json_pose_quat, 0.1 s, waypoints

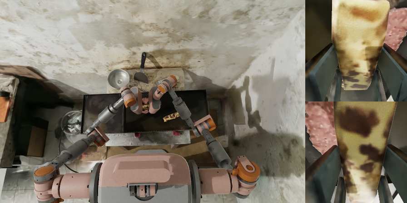R 436 -14 168, -1 27 -96, -100 -1 1, 40. L 435 30 172, 0 -25 -97, 100 2 0, 40. Camera 53 -39 1324, 34 0 -94, -3 -100 -1
{"right": {"position": [0.436, -0.014, 0.168], "rotation": [0.093, -0.703, 0.699, 0.097], "gripper": 0.040}, "left": {"position": [0.435, 0.030, 0.172], "rotation": [0.089, 0.694, 0.709, -0.088], "gripper": 0.040}}

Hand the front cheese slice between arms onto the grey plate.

{"right": {"rotation": [0.089, -0.705, 0.697, 0.096]}, "left": {"rotation": [0.090, 0.694, 0.709, -0.087], "gripper": 0.036}}
